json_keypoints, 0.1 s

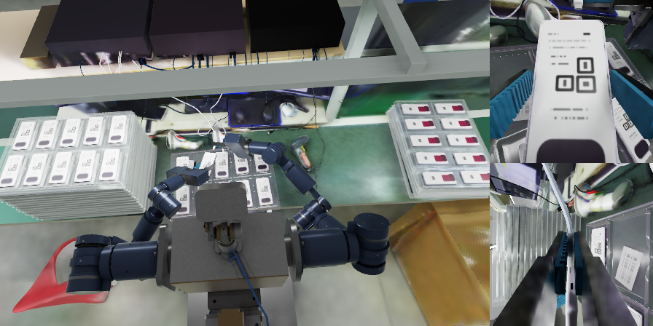R 553 60 128, 37 87 -33, 3 -37 -93, 6. L 453 114 115, 65 -49 -58, -37 -87 33, 62. Camera -197 -49 1278, 49 -1 -87, -6 -100 -2
{"right": {"points": [509.0, -43.9, 168.4, 552.7, 65.0, 140.2, 553.5, 55.5, 116.4]}, "left": {"points": [375.3, 172.9, 184.9, 437.6, 78.0, 128.3, 468.0, 149.3, 101.6]}}

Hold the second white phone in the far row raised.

{"right": {"points": [507.5, -44.1, 167.5, 551.0, 63.9, 136.7, 551.6, 56.5, 118.2]}, "left": {"points": [375.3, 173.0, 184.9, 440.6, 85.2, 125.7, 465.0, 142.4, 104.2]}}
